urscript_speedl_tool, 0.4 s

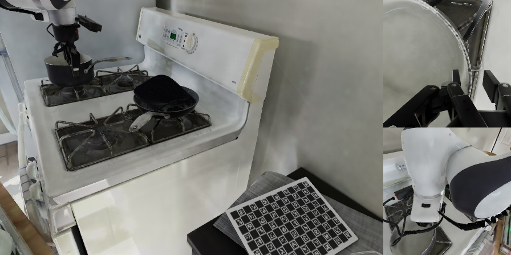R -415 312 858, -4 100 6, 61 7 -79, 33. Camera 447, 2 53 85, 100 -3 0

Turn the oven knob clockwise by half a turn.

speedl(in_tool([-0.001, 0.001, -0.110, 0.00, 0.00, 0.00]), a=5)
rq_move(156)
